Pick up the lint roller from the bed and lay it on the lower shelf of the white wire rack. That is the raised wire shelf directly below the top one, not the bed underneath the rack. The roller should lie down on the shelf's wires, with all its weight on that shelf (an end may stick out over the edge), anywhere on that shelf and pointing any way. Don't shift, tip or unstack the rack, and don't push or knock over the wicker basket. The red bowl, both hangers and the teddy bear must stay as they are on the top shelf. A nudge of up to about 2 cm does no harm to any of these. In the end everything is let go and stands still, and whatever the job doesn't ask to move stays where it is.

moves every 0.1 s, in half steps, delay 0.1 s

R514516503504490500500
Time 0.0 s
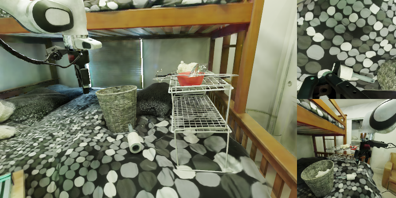C518 R430545411496599511447488584088e368447308

R529530507508482501500
R555558514516466502500
R574582520524454505500
R584596525526446503500
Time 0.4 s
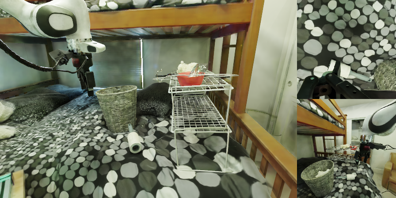C518 R434549412495599515438486577088e372447310

R588602528528442501500
R585600529528444497500
R583596531529444493500
R579588531530448487500
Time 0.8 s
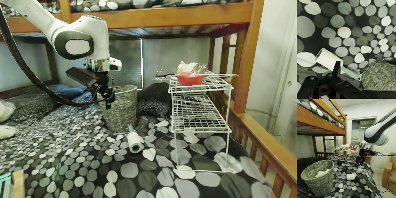C518 R447564414489596526420476554088e384446318

R579580533530452483500
R577572534530456481500
R575570532530458479500
R573566530532462479500
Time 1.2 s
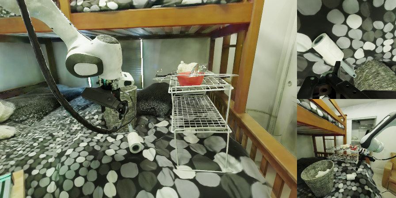C518 R457577416488592538408476530088e395448328

R573566528533464477500
R576566526535466478500
R580566523535466478500
R584568523539466476500
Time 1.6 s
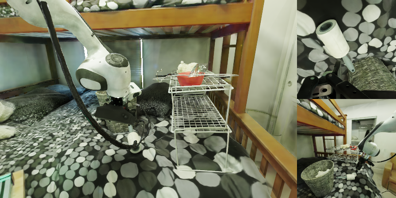C518 R465587419489586551402482509088e404452337

R582570525543464478500
R578566527542466480500
R574562526540468482500
R561550527534476486500
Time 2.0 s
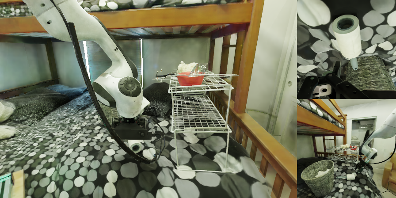C518 R474597419487576564401492489088e416459343

R552538526529480489500
R536520524521488492500
R526506523515492494500
R518494520511496495500
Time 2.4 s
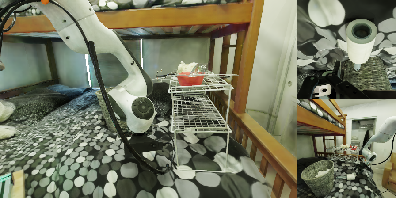C518 R480604420484569570402497480088e425465346

R512490517508498497500
R510488515508500499500
R509490513506500499500
R507492509
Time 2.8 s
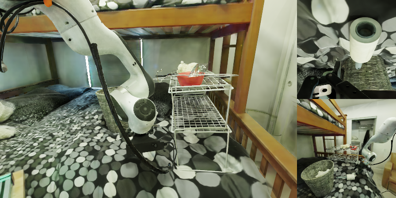C518 R481604422483568572402499479088e426466346

R506496505
R504500502
hold
hold
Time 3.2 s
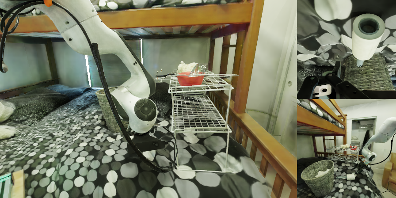C518 R482603423484567573402500479088e426466346

hold
hold
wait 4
R494516501504496500500
R485532504510494501500
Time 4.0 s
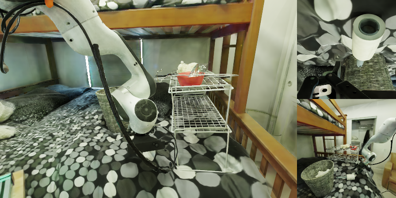C518 R482603423484567573402500478088e427467347

R478558518512492503500
R475578529512492503500
R480582538510492503500
R483576542506494503500
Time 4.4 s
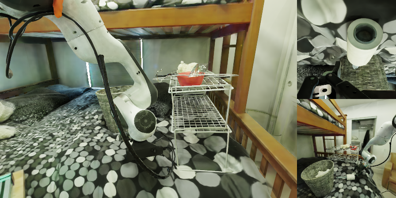C518 R477612426480562576403500475088e431472349

R492558539
R496544534
R499528524
R500518516
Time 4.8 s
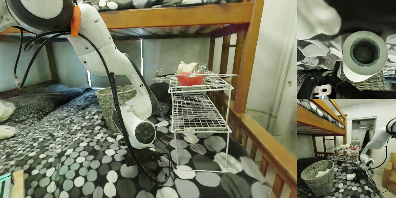C518 R476619430478560577404499473088e436478352

R501514510
R502514504
R500512502
R498512500
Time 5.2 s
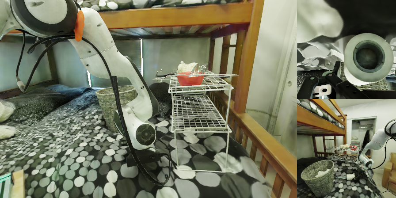C518 R476620432478559577404499473088e437480353

R498508500498498498460
R498506500498498498460
R498504500498500498460
R498504500498500498460
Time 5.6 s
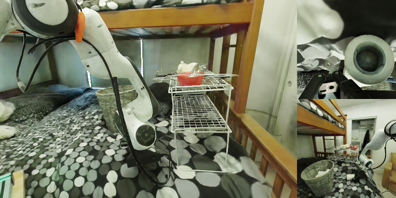C518 R476621432478559577404500473064e437481354

R496502500498500498460
R496502500498500500460
R496502500498500500460
R498502498498500500460
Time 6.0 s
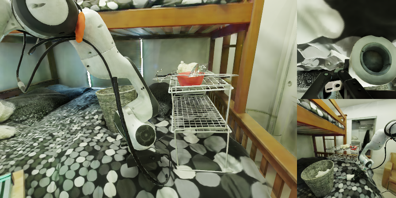C518 R476621432478559578404500473062e437481354

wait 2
R497488494490504499490
R495474491484510500490
R492446485472520501490
R486420476463528504490
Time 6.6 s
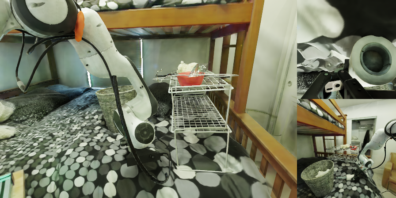C518 R476621433480562576403499475062e435479354

R481392472457536505490
R475370467457540507490
R474366463459540508490
R474370461461540508490
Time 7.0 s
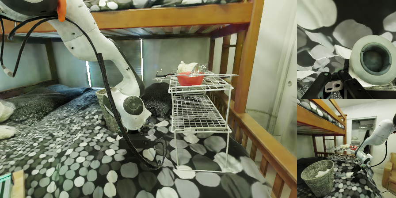C518 R476610432491577564400494492062e423469353

R478382459465540508490
R482394460469540509490
R488406464473540507490
R492412467477542506490
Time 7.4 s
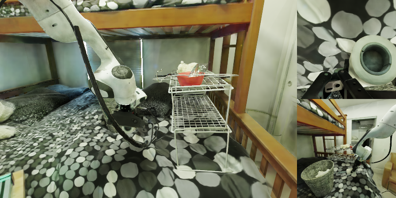C518 R474594430499587550401491513062e410459348

R495418471480544502490
R497420475484544500490
R500426482486546497490
R504432484490546495490
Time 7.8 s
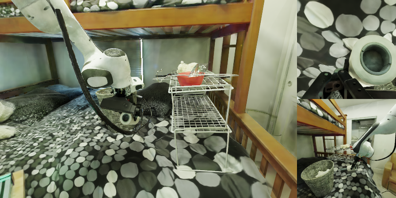C518 R474582429508592539407493536062e403454342

R505440487493546491490
R507448489495544489490
R511456491497542488490
R513460493499542488490
